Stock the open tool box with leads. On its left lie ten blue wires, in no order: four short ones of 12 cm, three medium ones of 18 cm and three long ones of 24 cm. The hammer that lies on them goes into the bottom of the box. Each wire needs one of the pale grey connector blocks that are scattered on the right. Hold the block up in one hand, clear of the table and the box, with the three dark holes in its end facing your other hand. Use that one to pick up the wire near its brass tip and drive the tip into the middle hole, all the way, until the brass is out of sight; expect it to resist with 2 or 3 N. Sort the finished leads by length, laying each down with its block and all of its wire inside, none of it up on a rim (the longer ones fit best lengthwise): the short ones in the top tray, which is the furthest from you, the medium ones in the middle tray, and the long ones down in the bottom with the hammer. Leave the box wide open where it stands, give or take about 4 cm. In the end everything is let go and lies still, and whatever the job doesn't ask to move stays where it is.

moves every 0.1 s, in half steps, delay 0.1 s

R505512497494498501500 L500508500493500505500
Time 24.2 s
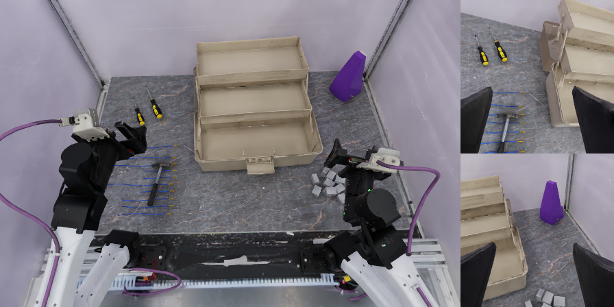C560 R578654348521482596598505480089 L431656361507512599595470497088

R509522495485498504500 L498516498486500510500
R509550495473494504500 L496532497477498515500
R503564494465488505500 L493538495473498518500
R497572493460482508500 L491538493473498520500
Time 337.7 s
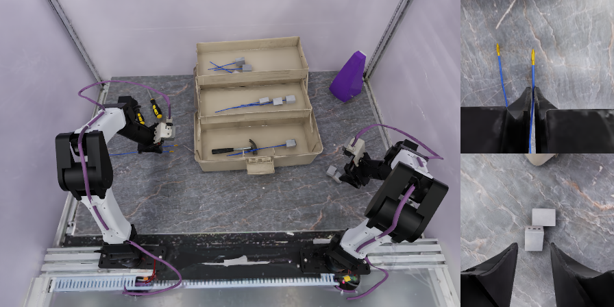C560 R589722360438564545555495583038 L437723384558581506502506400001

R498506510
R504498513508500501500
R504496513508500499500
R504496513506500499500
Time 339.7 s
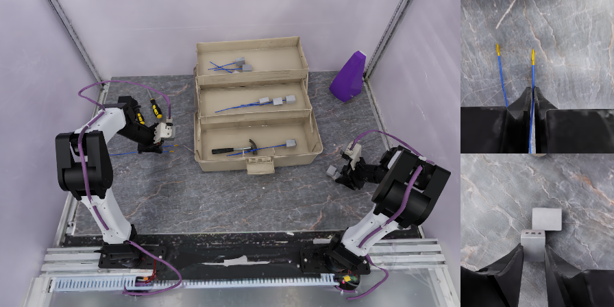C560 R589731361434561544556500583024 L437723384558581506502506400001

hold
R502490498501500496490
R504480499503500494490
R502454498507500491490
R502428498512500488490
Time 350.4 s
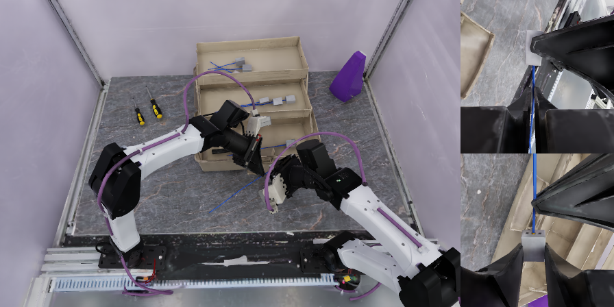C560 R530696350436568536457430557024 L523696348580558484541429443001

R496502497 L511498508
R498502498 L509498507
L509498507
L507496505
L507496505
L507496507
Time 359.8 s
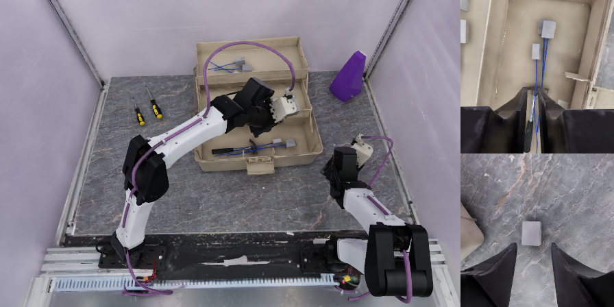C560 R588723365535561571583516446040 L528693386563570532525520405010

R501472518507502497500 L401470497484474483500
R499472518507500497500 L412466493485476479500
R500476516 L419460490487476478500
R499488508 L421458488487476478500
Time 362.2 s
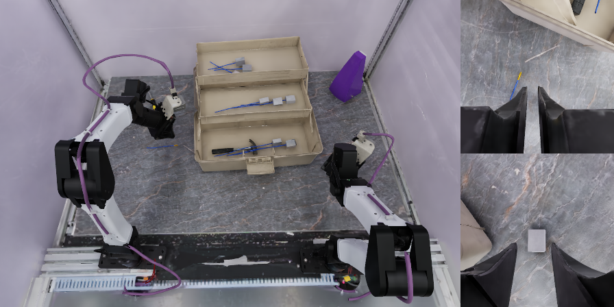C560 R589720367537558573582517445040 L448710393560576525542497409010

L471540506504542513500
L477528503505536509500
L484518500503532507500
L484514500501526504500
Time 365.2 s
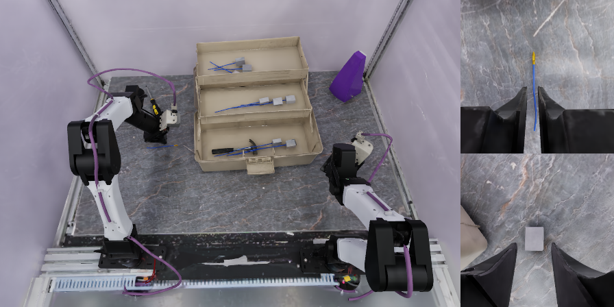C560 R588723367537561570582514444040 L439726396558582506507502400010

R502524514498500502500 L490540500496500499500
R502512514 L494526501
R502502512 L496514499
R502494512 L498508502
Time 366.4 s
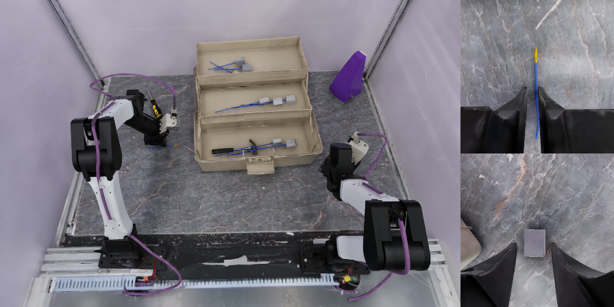C560 R588729368536564568582513444040 L438732397558582505507501400010

R497528504 L502522490494500499500
R497516504 L502522490494500499500
R499508504500500500500 L501520492
R498508498498500500460 L501514494496500499490
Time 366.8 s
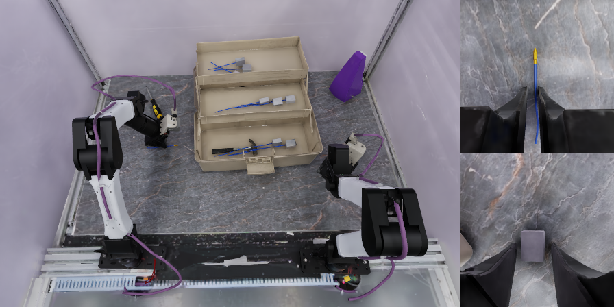C560 R588732369536566566582511444040 L438734397558582504507500400010

R501508496498502502460 L501514494496500499490
R499506494498500502475 L501514494496500499495
R501506494498502502476 L501514496
R499506494498500502476 L501514496
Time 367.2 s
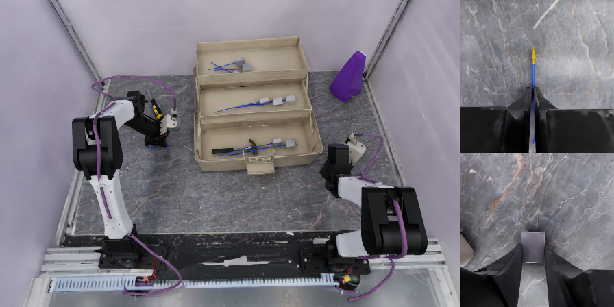C560 R588733369536566566582511444025 L438734397558581503507499400001

R497506495498500502476 L501514496
R499506496 L501514496
R499506496 L501514496
R501494494500500500490 L503502496500502500500
R501484494502500500490 L501488496
R501458492508500501490 L501460496506502501500
R506434489514500500490 L501432496510502502500
R507432491514500500490 L502424498512500502500
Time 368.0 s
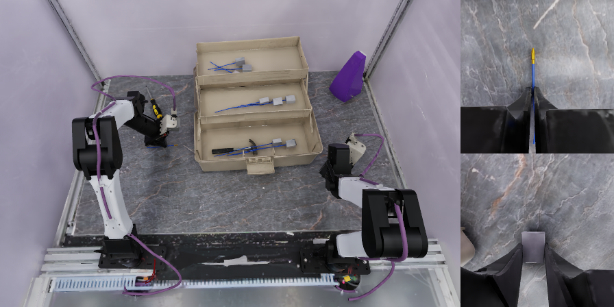C560 R588730369535565568582513445025 L438734397558581503507499400001

R510448489510502500490 L500418498514500500500
R506480487 L502426498512500500500
R504498488 L503442494508500501500
R503496492 L503458492
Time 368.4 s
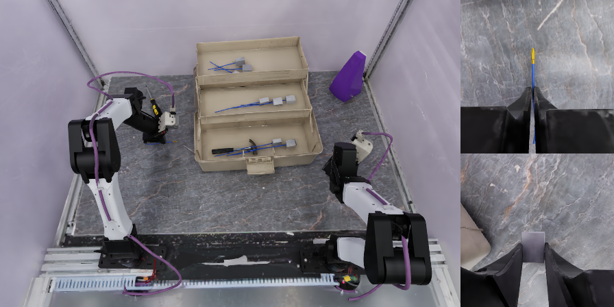C560 R588723368535561571582517445025 L438728397558581507507504400001

R505492497 L503460492
R504490499 L503460492
R504490499 L503460492
R504490501 L503464494
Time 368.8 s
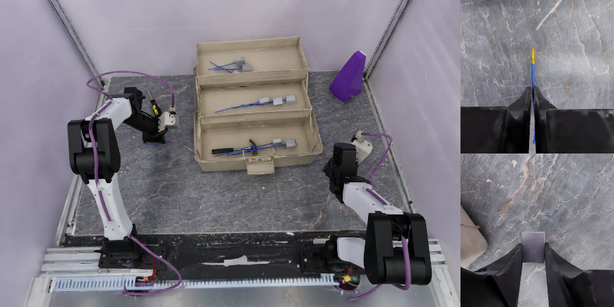C560 R588724368535562571582516445025 L438728397558581507507504400001

R504488503 L503472496
R504492503 L500490498
R502496502
L500506500
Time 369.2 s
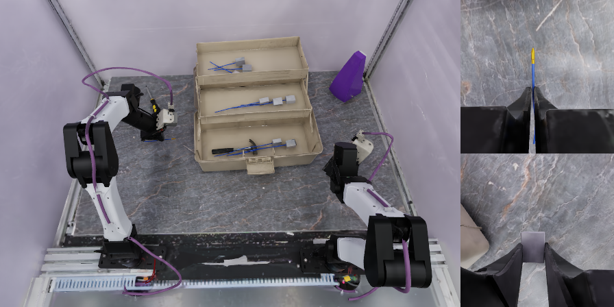C560 R589722368535561571582517445025 L438723396557581509507506400001

L500506502
L500506502
L500506502
L500506502
L500506502
L500506502
L500504502
L502504502
R494506485495490495490 L510502487496496497500
R486512472489480492490 L520498473493494495500
R474512460486464488490 L530482460493488493500
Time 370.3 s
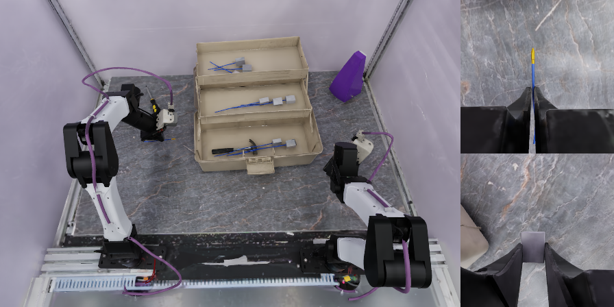C560 R589722368535561571583515446025 L438723396557581508507505400001

R463514450484452487490 L540462453493486491500
R454520444482444487490 L545434456500484490500
R446526441480438485490 L542420462504482488500
R446528441480438483490 L541424456502478486500
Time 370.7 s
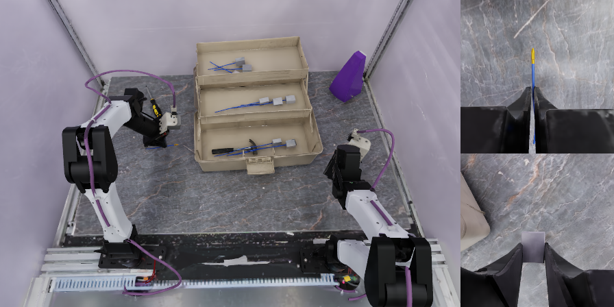C560 R586718365527559576592508461025 L441721389558581507513499401001

R446528441480436483490 L542432452498478486500
R450528442485438481490 L546438450494478485500
R452530442487438482490 L548440451492480485500
R450532442489438480490 L551444445490482484500
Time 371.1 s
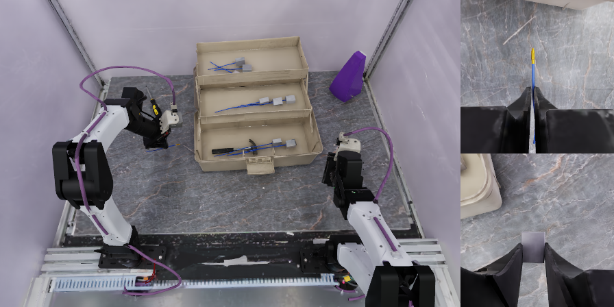C560 R581716360513558580599497486025 L446712382559580512523498403001

R450530444489438480490 L552448441486482484500
R447530447491438478490 L556452438482484483500
R449530450491438478490 L559456434478484483500
R448528454493438479490 L563464433476486484500
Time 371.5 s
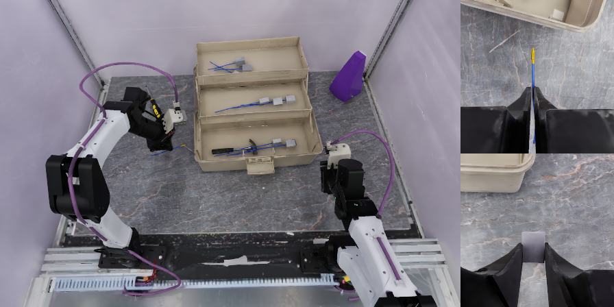C560 R575713355499556583598485511025 L452705376561578514530494405001

R450524456493438477490 L565468433474488484500
R447514464495440477490 L567468435472490484500
R446504467499440478490 L568470440472490484500
R445496473501440478490 L567468444472492484500
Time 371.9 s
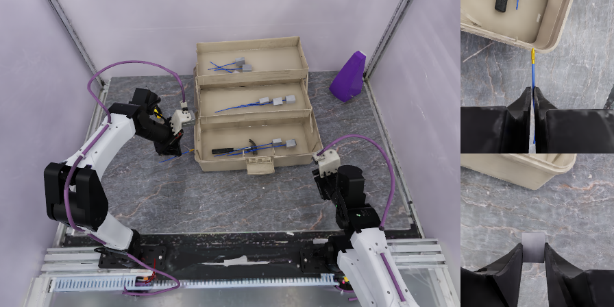C560 R570711351485554583590473534025 L460701368563577509534483408001

R447490478503440478490 L571464448474492484500
R444484481503438478490 L574462455476494482500
R442484483505438479490 L578460463478494483500
R442488483503438480490 L582460468481496481500
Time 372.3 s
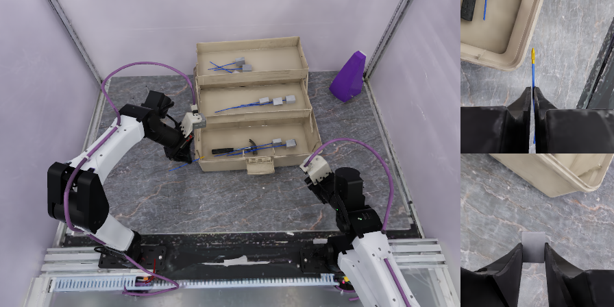C560 R564709348472555579575461554025 L469700361566576500536469412001

R442494485501438482490 L585462475481496481500
R441494487501438482490 L585470475479498481500
R439492489500436484490 L585476475476498482500
R437492490502434486490 L585480473474498482500
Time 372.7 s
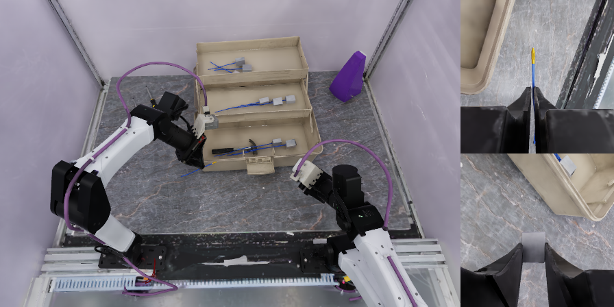C560 R558706347460557571554452569025 L480697355568573493535458416001

R436488492504434488490 L585478471474498482500
R436486494503434490490 L586474469475500480500
R436486496503434492490 L585474471475500480500
R436484496505434497490 L587474471475500480500
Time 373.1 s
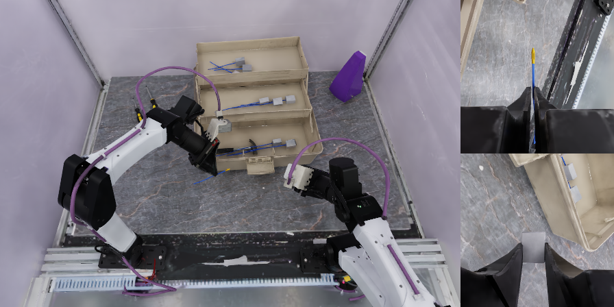C560 R552704348448560561530446579025 L490698349571569483534446423001

R438484497506434499490 L587474473474500482500
R438484495508434501490 L588474479478500483500
R438480495510434503490 L589472485480500483500
R438480495511436508490 L588472495484500483500
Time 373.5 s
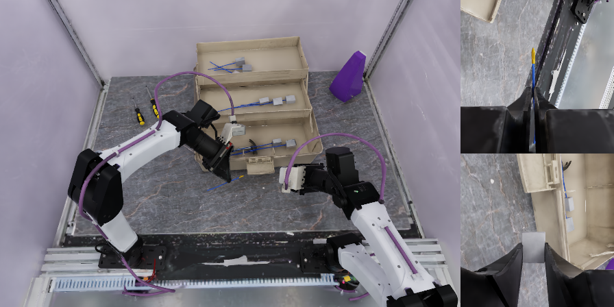C560 R545701350436561547505442581025 L500698344572564474533435431001

R442482493511440510490 L585474503488500484500
R451486488506450511490 L568474508492500485500
R454488485506454513490 L557476513496500485500
R458486483506460513490 L548476516500500486500
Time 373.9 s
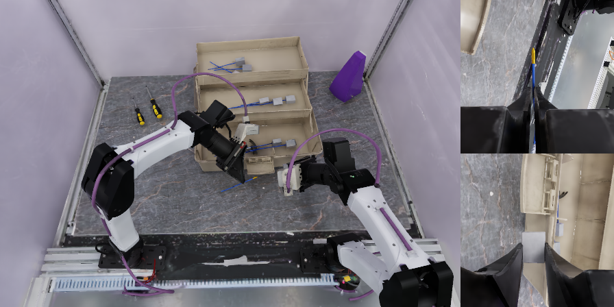C560 R540699352428560534485438577025 L510698343573561470532430436001

R460488484504462515490 L546478515502502488500
R464492482500468514490 L543480513504502488500
R469494481498472514490 L539482510504504488500
R469492481498474514490 L533484511503502490500
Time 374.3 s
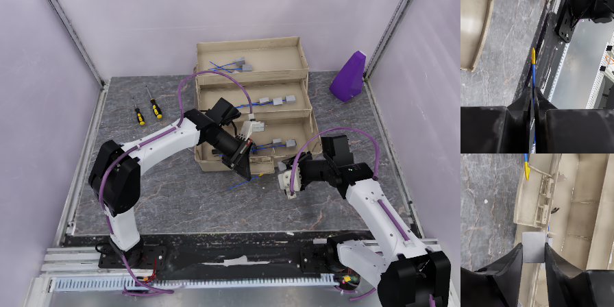C560 R536697352423557527476433571025 L514697345574560470532429437001

R469492481500474514490 L530482515503502490500
R470492481498476514490 L526482514505500491500
R473494480498478514490 L522482514505500491500
R477494478496480514490 L517484511505500493500
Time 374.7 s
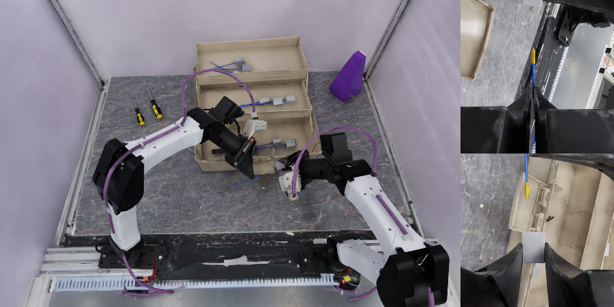C560 R534696353420555523471430566025 L516697346574560470532429437001

R479496479494484513490 L514484512505502493500
R481498479492486513490 L515484510505502493500
R483500479490490513490 L513486510505502493500
R485500479488490510490 L511490506503502494500
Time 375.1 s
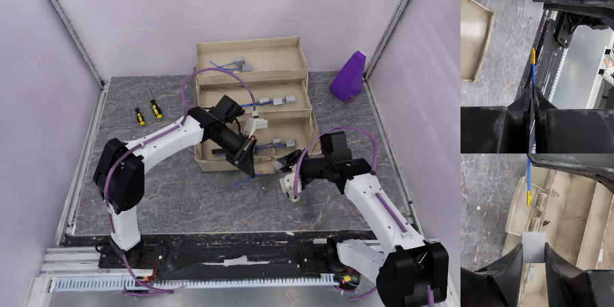C560 R533696353419554521469429563025 L516697347575560471532429437001

R485500479488492510490 L511490506503502494500
R487500482490492511490 L511490506503502494500
R490500484493494509490 L509490505503502494500
R494500489495496505490 L506492503503502494500
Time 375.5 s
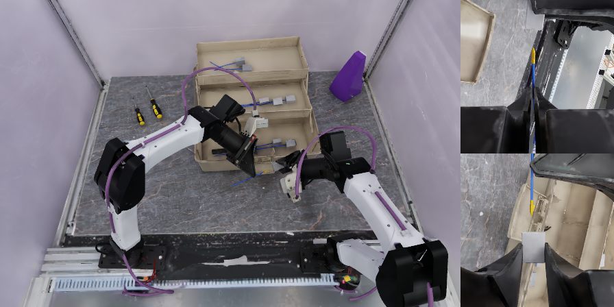C560 R532695351416552517469429564025 L517696347575559471531429436001

R497502493 L506494501
R499504496 L504496499
R500504498 L504496499
L502496498
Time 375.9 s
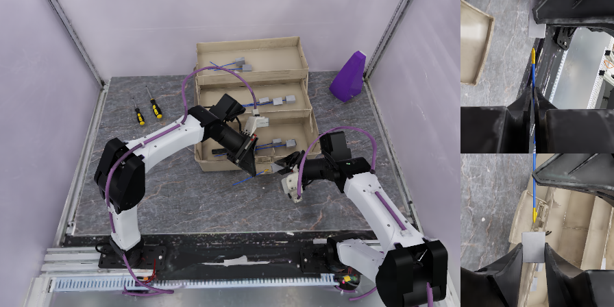C560 R531695350415550515470430564025 L517696348576559471531430436001

hold
R502504500
R502504500
R502504500
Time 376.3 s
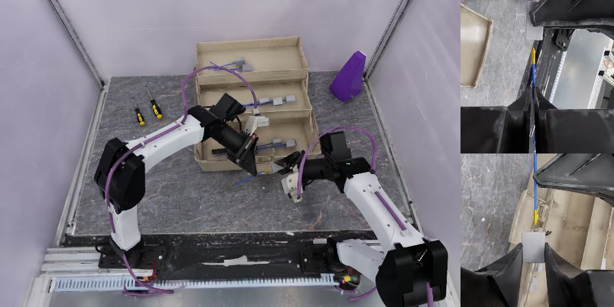C560 R531695350415550515470430564025 L518695348576558471529429436001

hold
R502504500
hold
L501502496
L503502494
L505502497
L506502499
L504502501
L504502503
L504502503
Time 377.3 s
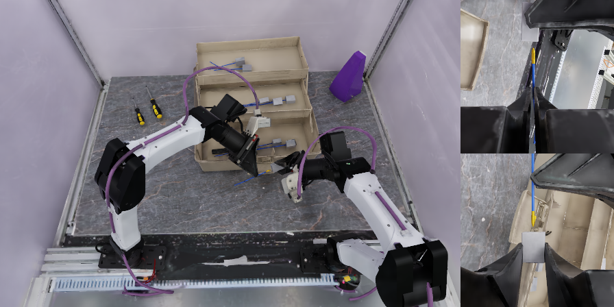C560 R531695350415551515470430564025 L519695347576558471528429435001

L501504504
L501502504
L501504504
L501504504
L501504504
L501502504
L501504504
L501502504
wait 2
L500496502
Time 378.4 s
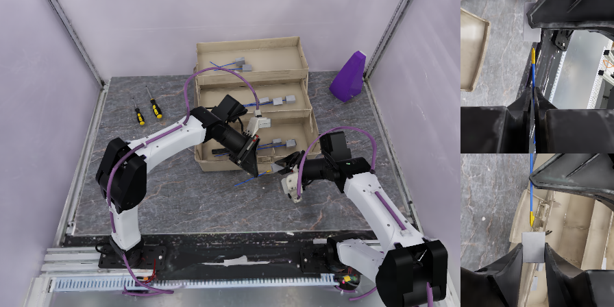C560 R531695350415551515470430565025 L519696347576558471529429436001

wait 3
R491500493500496500490
R482500487500492500490
R480500485500492500490
R478498484500490502490
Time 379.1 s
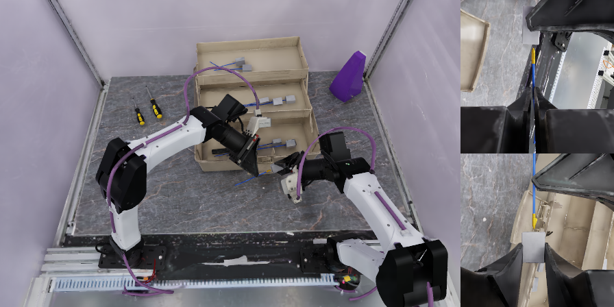C560 R531696349415551514469430564025 L519696347576558471529429436001

R485498490500494502490 L504498503
R487496490500494502490 L509498505
R487496490499494504490 L515496508
R487496490499494504490 L521496511
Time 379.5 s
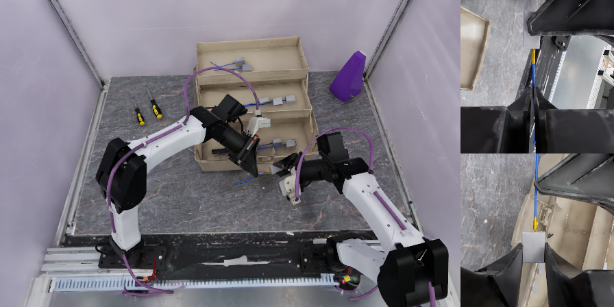C560 R530696349416552514467430564025 L519696347576558471530429436001

R487494490499494504490 L523496512
R485494490499494506490 L526494512
R486492488499494506490 L530494515505500495500
R486492488499492506490 L532492515507500493500
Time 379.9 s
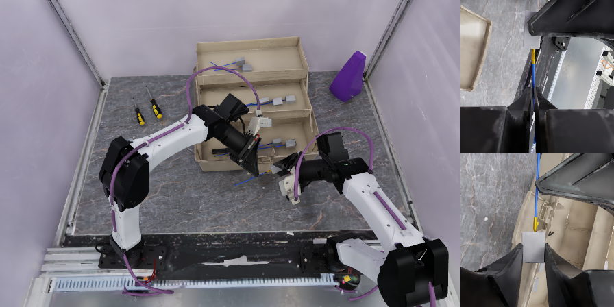C560 R531697349417553515467431564025 L519696347574559470532428438001

R485490490499494506490 L530492515507502491500
R485488490499494508490 L530490517510502489500
R485488492499494508490 L530490517512502490500
R487488492499494508490 L532490517512502488500
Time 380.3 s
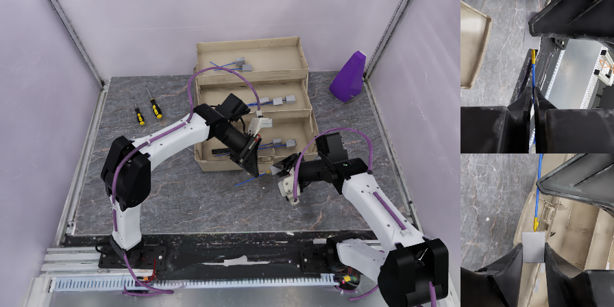C560 R530697349417554514466431564025 L519696347573561469534428440001

R487488492499494508490 L532490517512502488500
R487488492499494508490 L531490519514502486500
R487488492499494508490 L531490519514502486500
R487488492499494508490 L531490519514502486500
R487488492499494508490 L531490519514502486500
R487488492499494508490 L531490519514502486500
R487488492499494508490 L531490519514502486500
R487488492499494508490 L531490519514502486500
R487488492499494508490 L531490519514502486500
R493486495499494508490 L524492516514502486500
R498486498499494508490 L516492513514504486500
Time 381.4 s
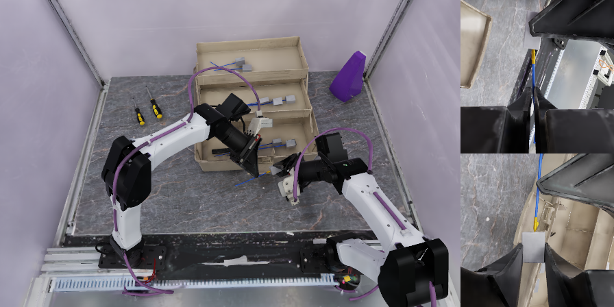C560 R530697349417554514466431564025 L519696347573561469535428441001

R504486499499494508490 L507494509514504486500
R508486501499494508490 L499494506514504486500
R508484499497496508490 L497494504514502486500
R504484499499496506490 L490492500512502488500
R504480501 L486490500512502490500
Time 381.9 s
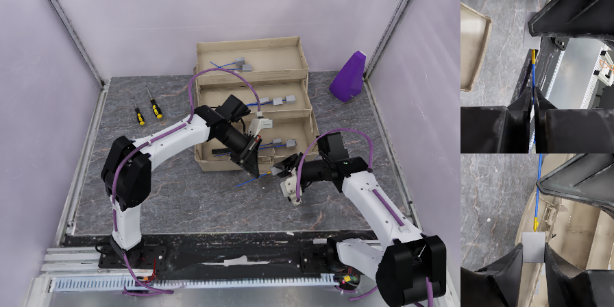C560 R531698349416553512466431563025 L520697347574560469533427440001

R505480505 L482490499511502492500
R507482505 L484492500511502492500
R509482507 L484492500509502491500
R509486509 L486494500509502493500
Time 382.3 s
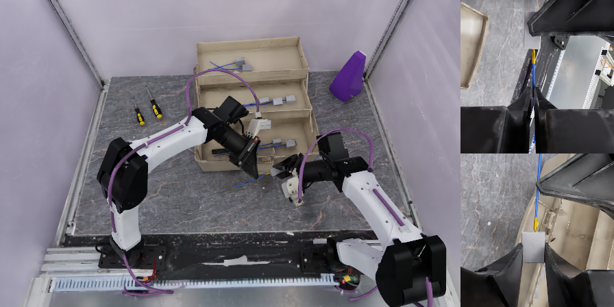C560 R530697348414551509466430563025 L519697346575559470532428438001

R508492511 L490496500507502495500
R507498509 L494498501
R505500507 L492500501
R505500507 L490500498
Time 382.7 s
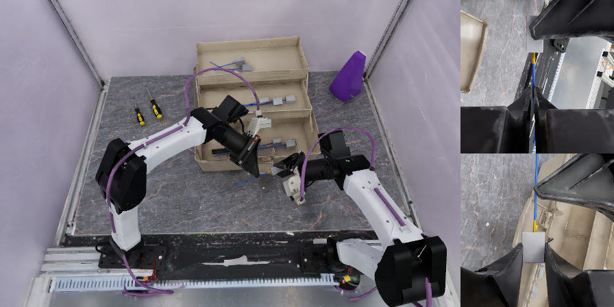C560 R530695348414550509466430563025 L520696347576558471530429437001

R503502507 L490502498
R503502505 L490500498
R503502505 L488502498
R503502505 L488502498
R503502505 L488502496
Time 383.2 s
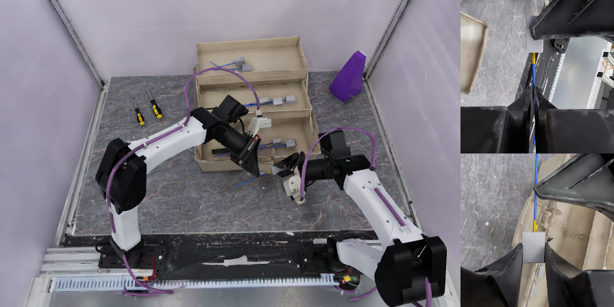C560 R531695348414550510466430563025 L520696347577558471529429436001

R503502505 L488502496
R503502505 L488502496
R501502504 L490500497
R501502504 L494500499
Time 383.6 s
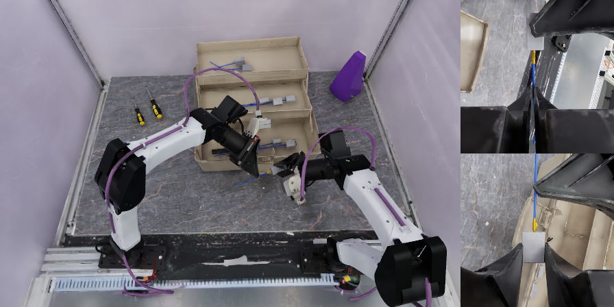C560 R531695348414550510466430563025 L519696347577558471529430435001

R501502504 L496500497
R501502504 L496500497
R501500504 L499500496
L499500496
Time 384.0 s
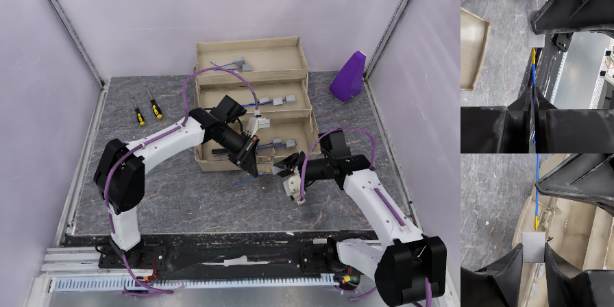C560 R531695348414550510466430563025 L519696347577558472529430435001

L499500496
L499500496
hold
hold
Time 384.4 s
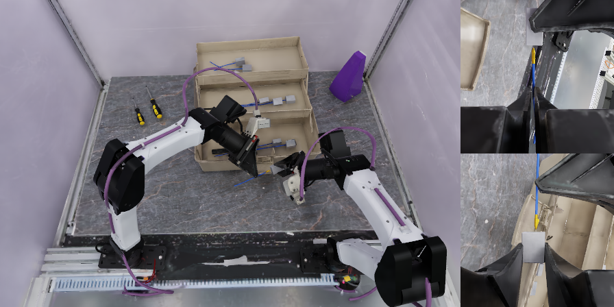C560 R531695349415551511466430563025 L519696347577558472529430435001

hold
hold
hold
L502500498
L504500499
L504498499
L504498501
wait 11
L506498501
L508498501
L508498501
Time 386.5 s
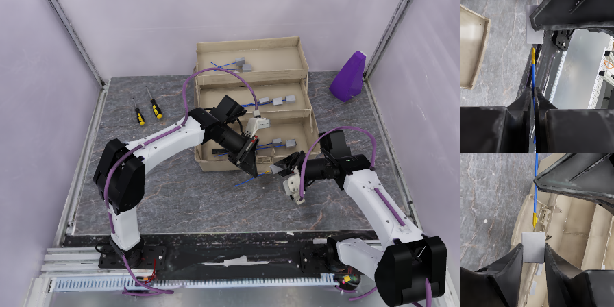C560 R531695349415551511466430563024 L518696347576558472530429436001

L508498501
L506498501
L506500501
L506500501
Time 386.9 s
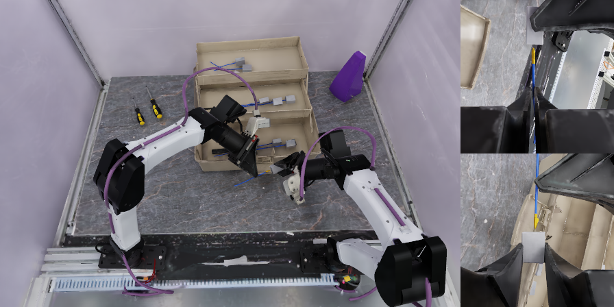C560 R531695349415551511466430563024 L519696347576558472530429436001

L506502501
L504502501
L502504500
L502506502
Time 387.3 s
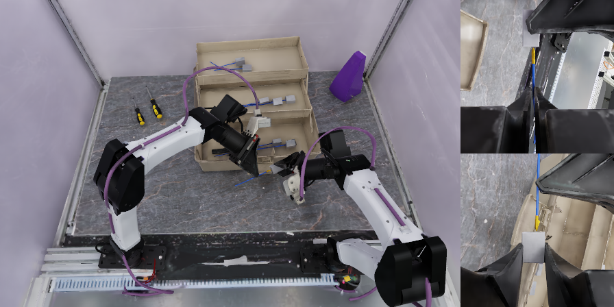C560 R531695349415551511466430563024 L519695347577558472529430435001

L502506502
L502506502
L502506502
L502504500
L500502500
hold
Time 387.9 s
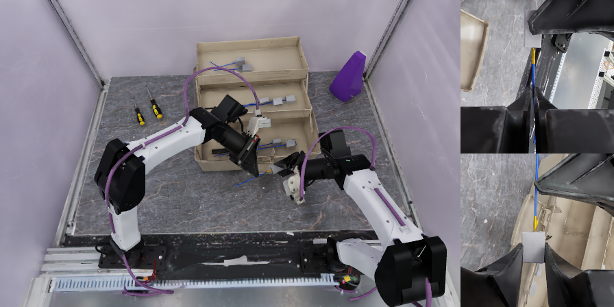C560 R531695349415551511466430563024 L519695347576558472529430435001

hold
R498502498
R495502495498498500490
R493502493
R491500493500496500490
R491500493
